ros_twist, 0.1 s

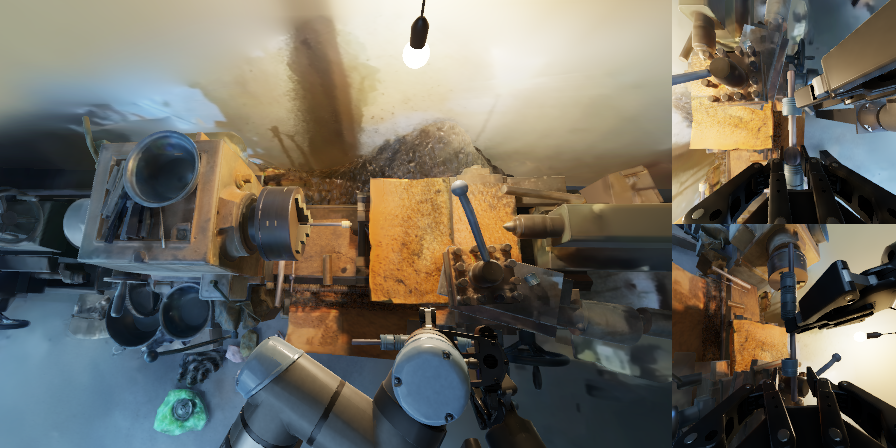R 387 -322 387, 77 18 -62, 64 -11 76, 43. L 420 -252 384, -2 -13 -99, -100 9 0, 25. Camera 506 -167 1050, 24 11 -97, -7 -99 -13

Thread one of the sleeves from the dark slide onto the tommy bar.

right_twist: {linear: {x: 0.000, y: 0.000, z: 0.000}, angular: {x: 0.00, y: 0.00, z: 0.00}}
right_gripper: {position: 0.043}
left_twist: {linear: {x: 0.000, y: 0.000, z: 0.000}, angular: {x: 0.00, y: 0.00, z: 0.00}}
left_gripper: {position: 0.000}
